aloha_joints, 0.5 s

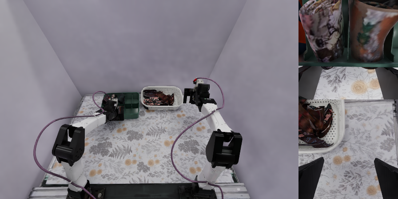R joints -6 106 91 -20 -2 -1, 522 -352 204, 82 -5 -57, -6 -100 0, 92. L joints -15 113 77 -16 -11 -12, 471 209 55, 63 3 -77, 3 -100 -1, 92. Camera -59 -36 854, 67 -2 -74, -2 -100 0
[-0.259, 1.976, 1.352, -0.286, -0.194, -0.209, 0.99, -0.101, 1.848, 1.595, -0.353, -0.038, -0.015, 1.00]

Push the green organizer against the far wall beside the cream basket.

[-0.218, 2.202, 1.725, -0.363, -0.155, -0.160, 1.00, -0.101, 1.848, 1.595, -0.353, -0.038, -0.015, 1.00]
